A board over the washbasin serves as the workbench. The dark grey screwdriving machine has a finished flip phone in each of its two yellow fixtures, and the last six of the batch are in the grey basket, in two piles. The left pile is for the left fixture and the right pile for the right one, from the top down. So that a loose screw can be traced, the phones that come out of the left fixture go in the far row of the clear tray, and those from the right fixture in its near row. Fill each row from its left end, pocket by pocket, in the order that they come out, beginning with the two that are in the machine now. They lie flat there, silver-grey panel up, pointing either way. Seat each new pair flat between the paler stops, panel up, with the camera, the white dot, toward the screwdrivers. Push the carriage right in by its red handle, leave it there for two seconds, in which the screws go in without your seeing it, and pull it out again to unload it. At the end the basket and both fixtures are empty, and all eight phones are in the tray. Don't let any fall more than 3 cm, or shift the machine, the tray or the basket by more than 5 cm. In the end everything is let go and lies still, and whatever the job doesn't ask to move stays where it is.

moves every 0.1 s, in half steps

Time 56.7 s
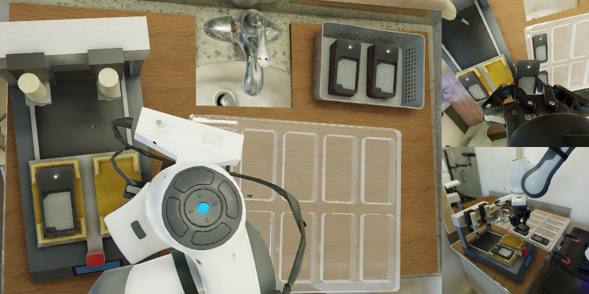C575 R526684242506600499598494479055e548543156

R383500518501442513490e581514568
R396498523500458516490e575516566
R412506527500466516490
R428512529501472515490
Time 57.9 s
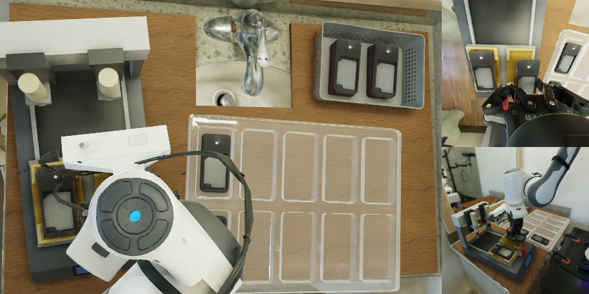C575 R512693240504600498599497513055e563549173

R466500533504500509490
R466494533504500509490
R468490534505500507490
R470486534505500507490
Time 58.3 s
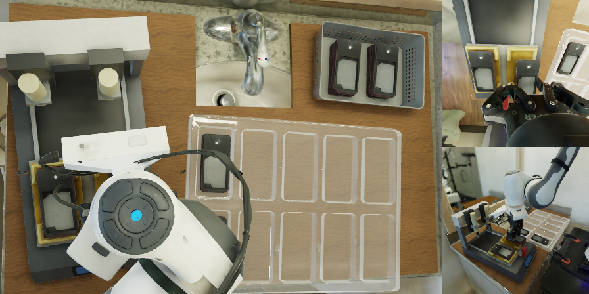C575 R512695240503600498599498514055e564550174

R470486534505500507490
R470486534505500507490
R475488529
R481494518
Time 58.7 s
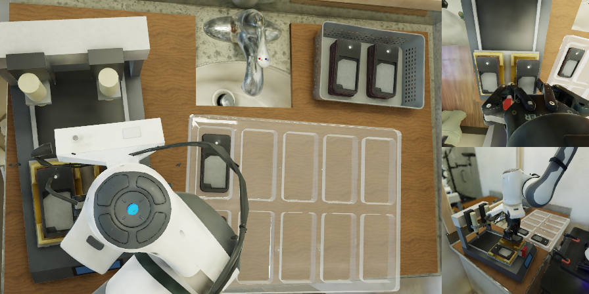C575 R508693244500600500599500514055e564550175

R492498508
hold
hold
hold
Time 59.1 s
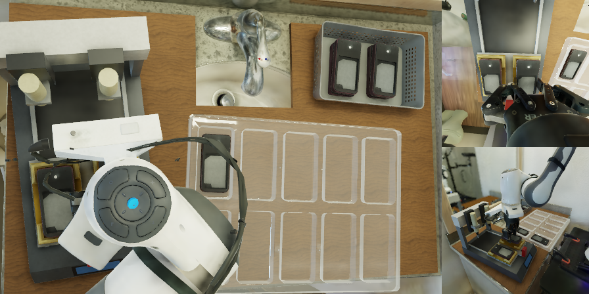C575 R507693245499600500599501513055e565551177

hold
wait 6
R502506498
R503512497
R501516496500502498490
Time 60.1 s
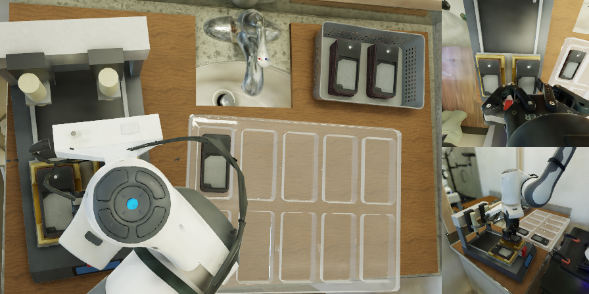C575 R508693245500600500599500514055e565551177

R497522495
R493524494
R491522494
R490516498
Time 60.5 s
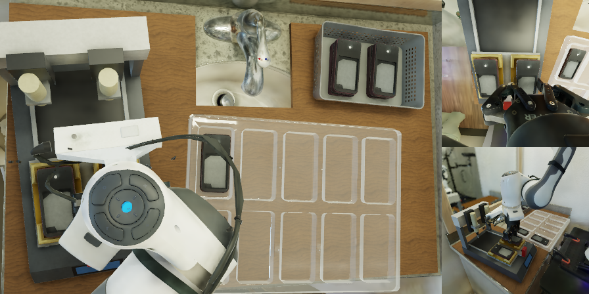C575 R509696244502600500599498513055e565552178

R490512500
R490508500
R490508500
R490508500
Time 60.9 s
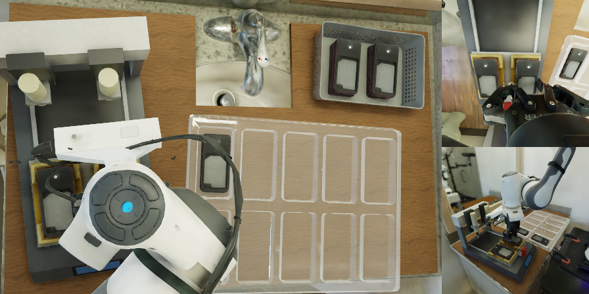C575 R509696244501600500599499513055e565552179

R492506500
R494504501
R496502501
hold
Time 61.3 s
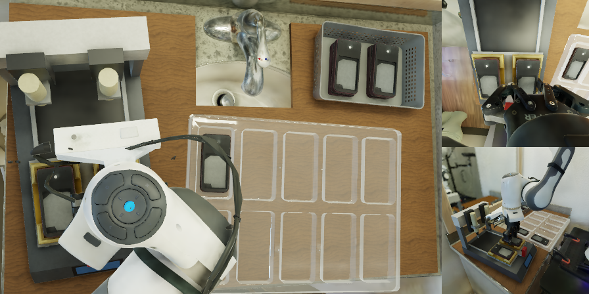C575 R508697244500600500599500513055e565553180

hold
hold
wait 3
R500498502500500500514
R500500500500500500514
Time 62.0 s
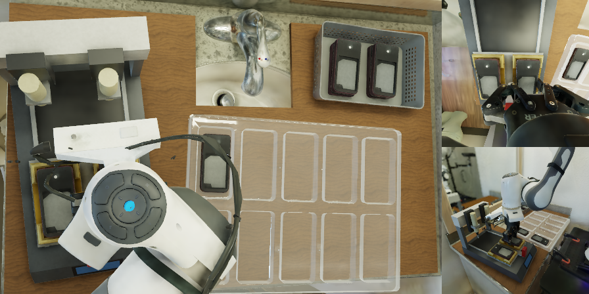C575 R507697244500600500599500513058e565553180

R500498500500500500514
R502500498498500500508
R503472497
R502444492
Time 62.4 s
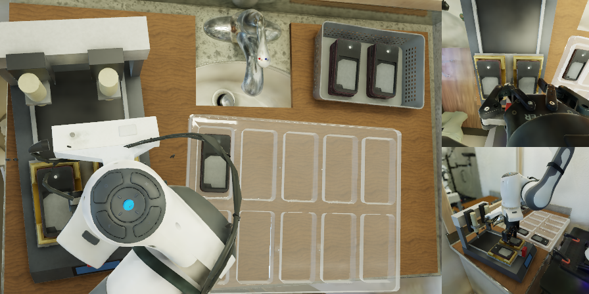C575 R507697245499600501599501513069e565553180

R495420466498500498492
R499404442499498496492
R499430414500496492490
R508464391501496486495e491462397
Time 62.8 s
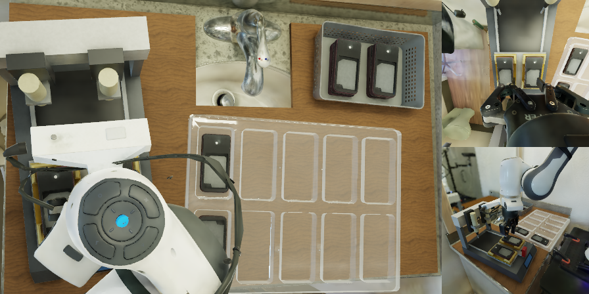C575 R500683242494600501599506511061e563547168

R516494387497496485495e518480432
R510512385496498491500e536490457
R502514402
R497512421
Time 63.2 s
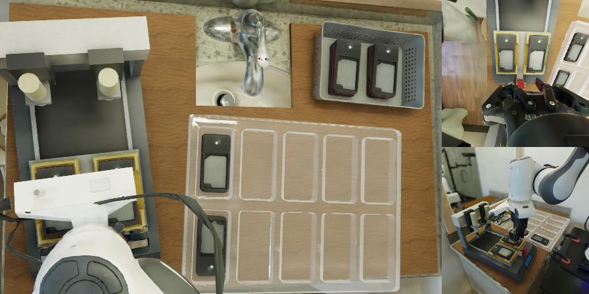C575 R500683226501600501599498514056e563544160

R496520444
R498526463
R501530476
R502530482
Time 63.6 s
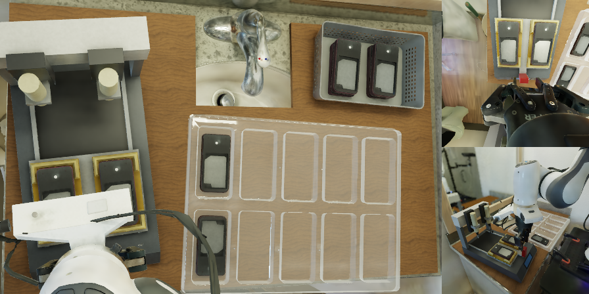C575 R499686220500600500599500514056e564544159

R501524488
R501524494
R501524496
R504528499
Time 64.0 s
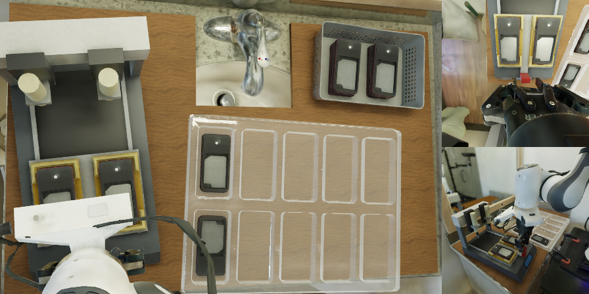C575 R498688219500600500599500513056e562544160

R506528499
R508526500
R508520502
R508514502
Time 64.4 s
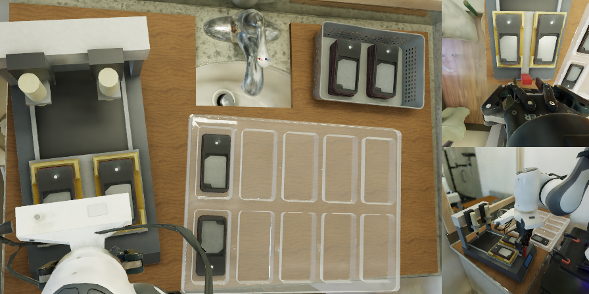C575 R498691219500600500599500512056e556544159

R508512502e486500499
R508508500
R506506499
R506504499
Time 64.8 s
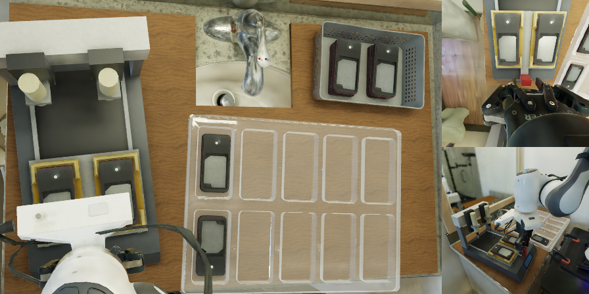C575 R499691219500600500599500512056e555544159

R504504499
R504504499
R503504497
R500502498
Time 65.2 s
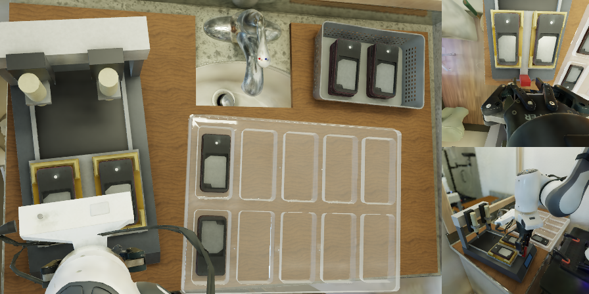C575 R499692219500600500599500513056e555544159

R500502498
hold
hold
hold
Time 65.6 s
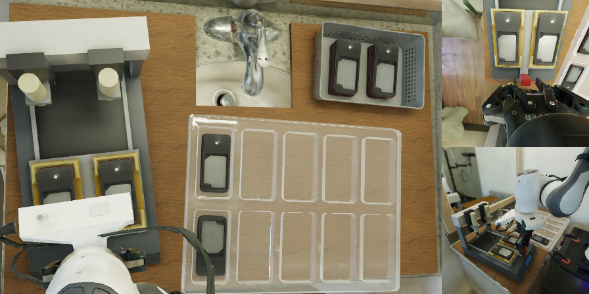C575 R499692219500600500599500514056e555544159

R500500500500500500460
R500502500500500500460
R500500500500500500460
R500500500500500500460
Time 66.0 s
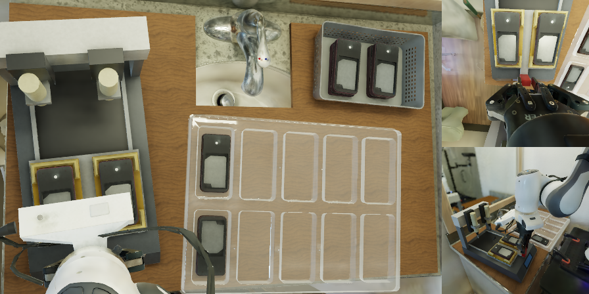C575 R499692219500600500599500514031e555544160

R500500500500500500466
R502502500500502498473
R500502527504502499473
R496502554510502500473
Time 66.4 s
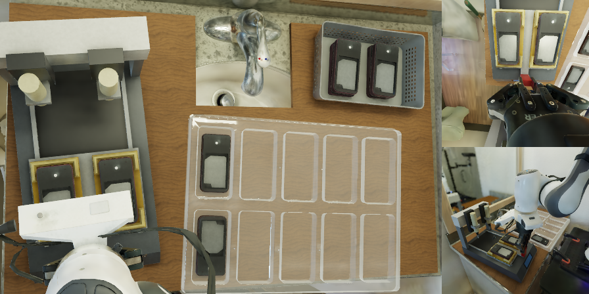C575 R498692221498600500599502514027e554544160

R492500580516500500490e493512541
R491500594521500499490e516520563
R489500592519500498490e529522570
R489500602516502502490
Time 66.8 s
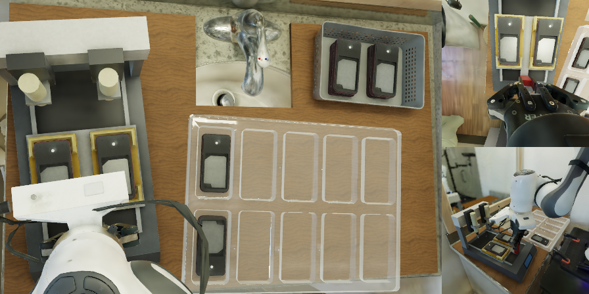C575 R497692231499599510599499515028e553545165

R489500602514504503490
R491500586512504503490
R490500578512504503490
R492500570510506502490
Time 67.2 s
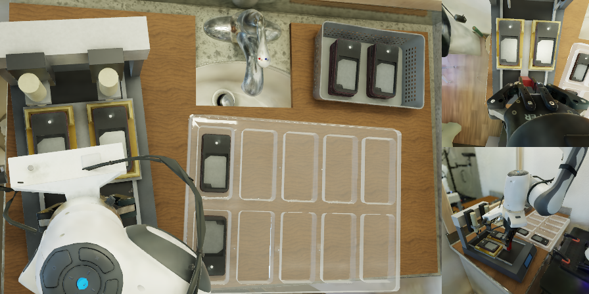C575 R496692242498599516599500516028e556548172

R494502562510506502490
R493502556508504502490
R495502550508504502490
R496502544506504501490
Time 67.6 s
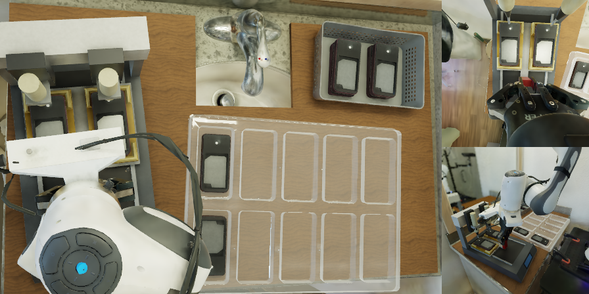C575 R495692249497598520599500515028e557550176

R496502536506504501490
R497502532504504501490
R497502532
R498502528
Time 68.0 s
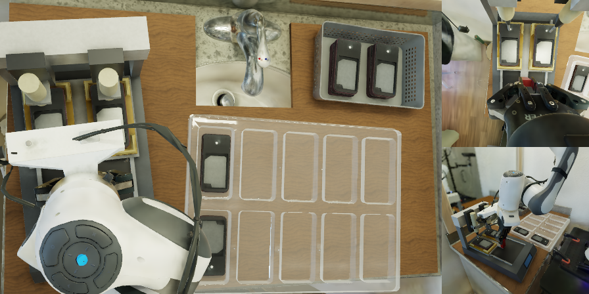C575 R495692252496598521599500515028e557551178

R497502530
R497502530
R498502526
R499502522
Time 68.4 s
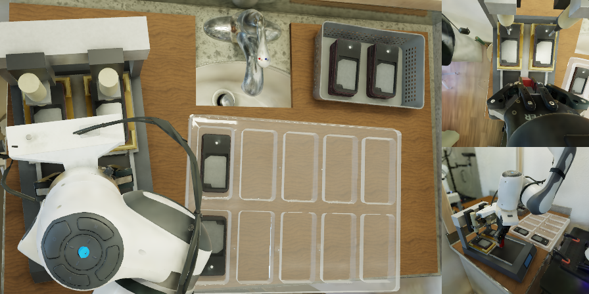C575 R494692254496597522599501515028e557552179

R498502518
R498502516
R499502512
R500502508
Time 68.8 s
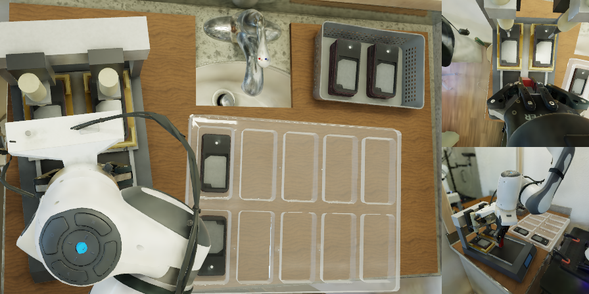C575 R494692255496597522599500515028e558552180

R500502508
R500502508
R500502508
R500502508
R500502508
R500502508
R500502508
R500502508
R500502508
R500502508
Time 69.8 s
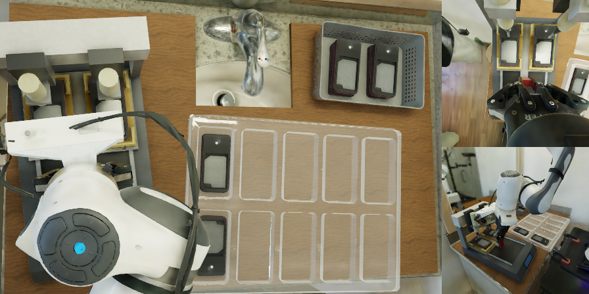C575 R494692255497597522599500515027e558552180

R500502508
R500502508
R500502508
R500502508
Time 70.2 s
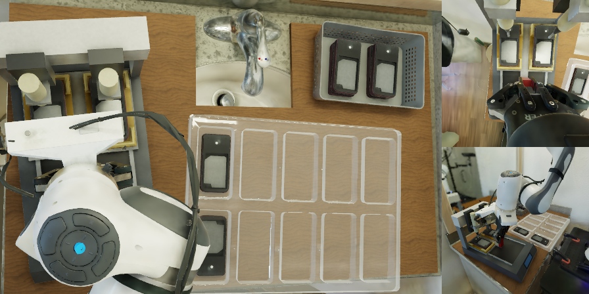C575 R494692255497597522599500515027e558552180

R500502508
R500502508
R500502508
R500502508
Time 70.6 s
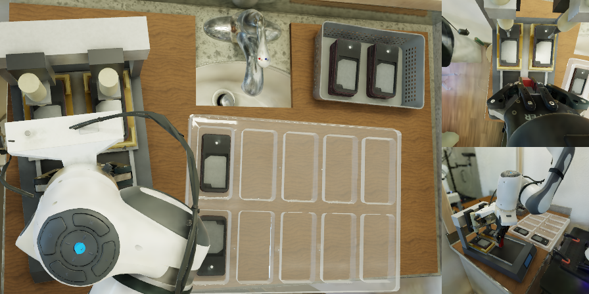C575 R494692255497597522599500515027e558552180

R500502508
R500502508
R500502508
R500502508
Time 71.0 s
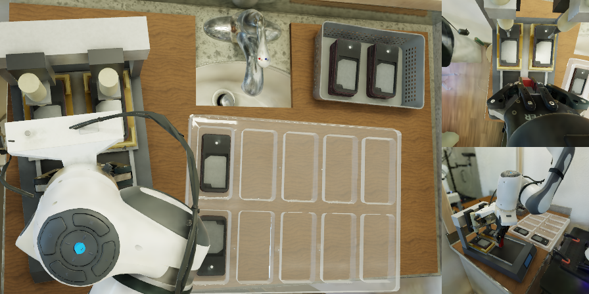C575 R494692255497597522599500515027e558552180

R500502508
R500502508
R500502508
R500502508
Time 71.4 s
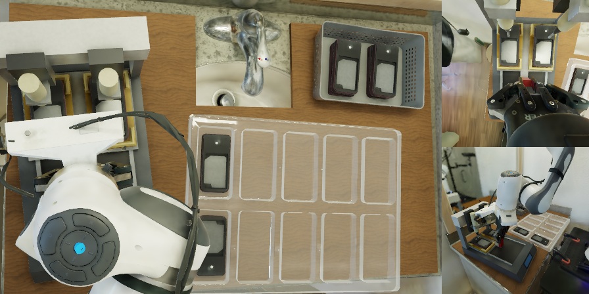C575 R494692255497597522599500515027e558552180

R500502508
R500502508
R500502508
R505502479494502499490
R507502450490502498490
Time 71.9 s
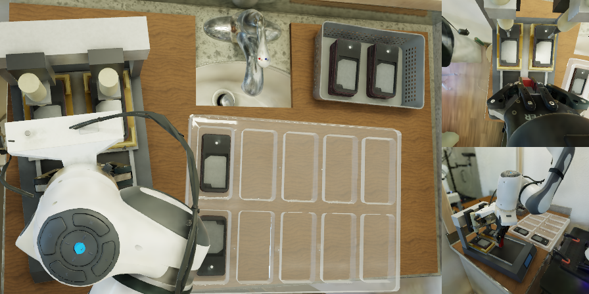C575 R494692255497597522599500515027e558552180

R512502421484502496490
R517502391480502497490
R518502377480502497490
R520502367481500496490
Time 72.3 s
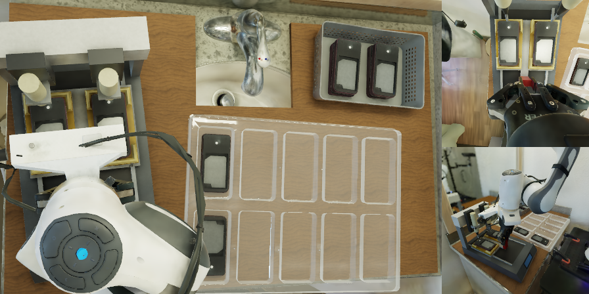C575 R495692246497599514599501513027e558550176

R521502365481498496490
R518502383485498494490
R516502395487498495490
R514500411491498494490
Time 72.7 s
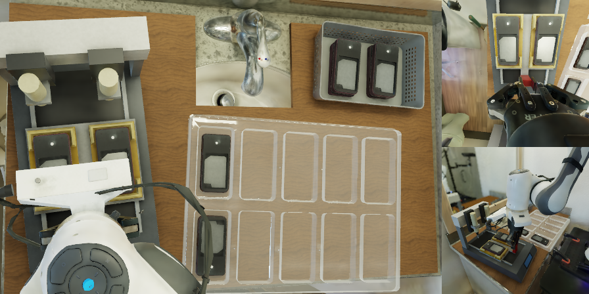C575 R497692231497600504599502512027e556546167

R514500421493498494490
R512500437495496495490
R508500455497496493490e393490395
R508500467e402494410
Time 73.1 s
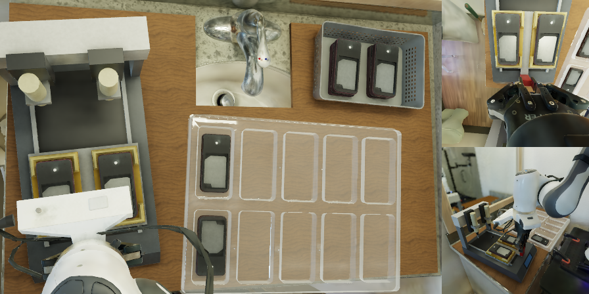C575 R498692222499600502599500513027e552544159

R505500477e406496419
R506502483e407498423
R506502485e412500427
R506502483e425500434
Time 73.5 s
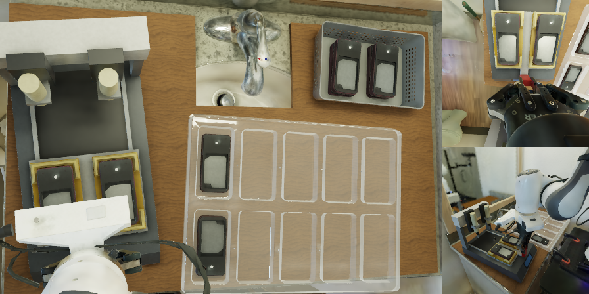C575 R499692219501600502599498513027e548543155

R505502479e431500435
R506502475495500503490e437500434
R506502475495500503490e440500437
R506502475495500503490e444500440
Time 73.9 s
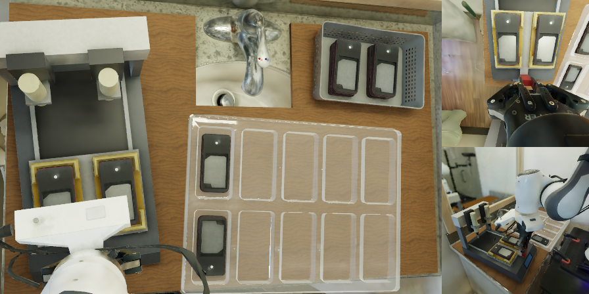C575 R499692219502600502599498513027e547543154

R506502475495500503490e446500440
R506502475495500503490e446500440
R506502475495500503490e446500440
R506502475495500503490e446500440
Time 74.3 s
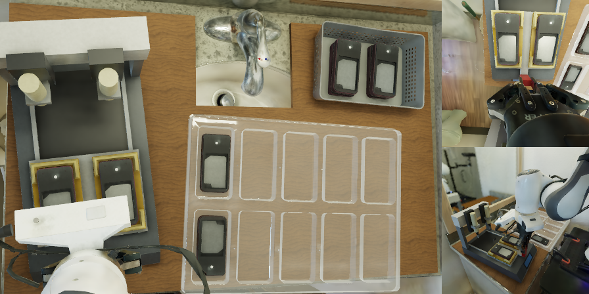C575 R499692219502600502599498513027e547543154

R506502475495500503490e446500440
R506502475e446500440
R506502475e445500442
R506502475e445500442
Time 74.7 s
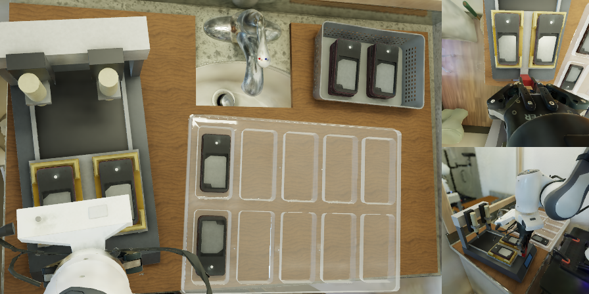C575 R499692219500600501599499513027e547543154

R506502475e445500442
R506502475e445500442
R506502475e445500442
R506502481498498502540
R505502489498498502540
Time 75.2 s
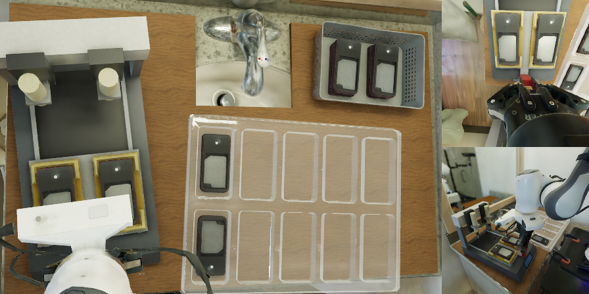C575 R499692219500600501599500513027e547543154

R503502495498498500540
R505504507498498500533
R505478513498500498524
R504454517498500498515
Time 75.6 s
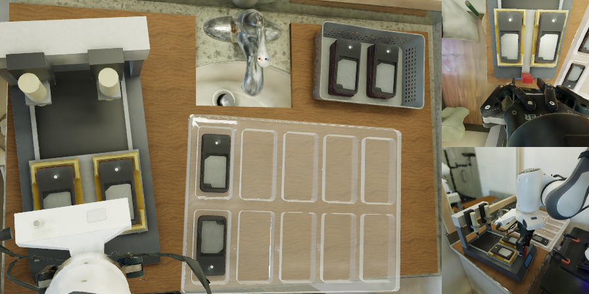C575 R498690218499600500599501513066e549542152

R491444541498500498507
R477444565e508502512
R476460570e488506526
R469484581499498494500
